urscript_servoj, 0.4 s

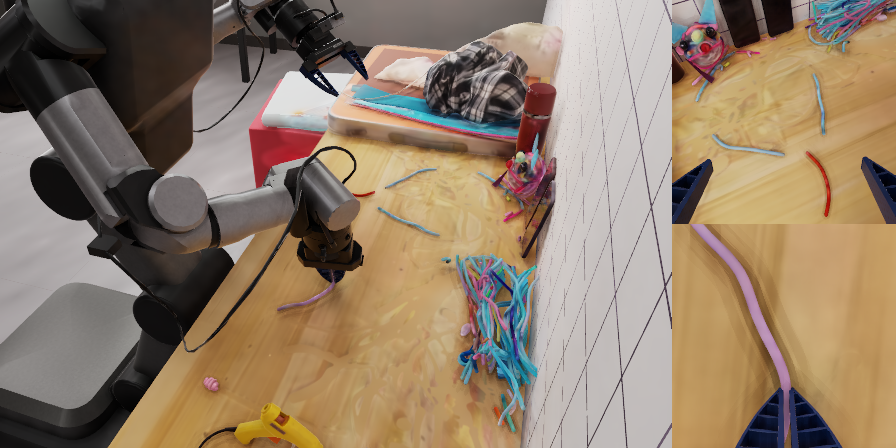R joints -49 -22 55 -76 123 -69 44, 336 17 18, -4 33 -94, 99 14 0, 3. L joints 31 24 56 -124 -88 -77 -35, 248 414 255, 76 -31 -57, -39 -92 -3, 102. Camera 614 -822 831, -24 76 -61, 95 30 -1
servoj([-0.8498, -0.3851, 0.9575, -1.3299, 2.1495, -1.2053, 0.7634]) # right
rq_move(246) # right
servoj([0.5329, 0.4142, 0.9786, -2.1698, -1.5371, -1.3516, -0.6098]) # left
rq_move(0) # left

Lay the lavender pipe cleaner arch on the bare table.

servoj([-0.8656, -0.3956, 0.9953, -1.3289, 2.1255, -1.1787, 0.7767]) # right
rq_move(255) # right
